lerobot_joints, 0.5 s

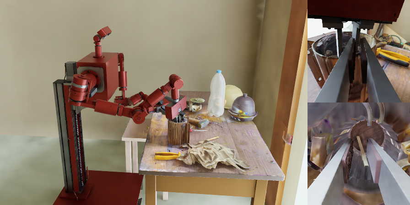R joints 164 -102 -98 -53 10 121 48, 490 -144 88, 9 10 -99, -46 -88 -13, 17. L joints -95 -107 156 -97 31 35 -26, 438 -124 153, 64 -76 -13, -77 -64 0, 5. Camera 529 -1772 832, -10 93 -34, 99 11 0
{"right_j1.pos": 163.9, "right_j2.pos": -102.2, "right_j3.pos": -97.9, "right_j4.pos": -53.1, "right_j5.pos": 10.2, "right_j6.pos": 120.6, "right_j7.pos": 47.7, "right_grip.pos": 18, "left_j1.pos": -94.8, "left_j2.pos": -106.8, "left_j3.pos": 156.3, "left_j4.pos": -97.0, "left_j5.pos": 30.9, "left_j6.pos": 35.2, "left_j7.pos": -25.6, "left_grip.pos": 6}

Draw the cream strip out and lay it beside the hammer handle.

{"right_j1.pos": 163.0, "right_j2.pos": -102.2, "right_j3.pos": -98.0, "right_j4.pos": -50.0, "right_j5.pos": 10.2, "right_j6.pos": 118.1, "right_j7.pos": 47.4, "right_grip.pos": 19, "left_j1.pos": -94.8, "left_j2.pos": -106.8, "left_j3.pos": 156.3, "left_j4.pos": -97.0, "left_j5.pos": 30.9, "left_j6.pos": 35.2, "left_j7.pos": -25.6, "left_grip.pos": 5}
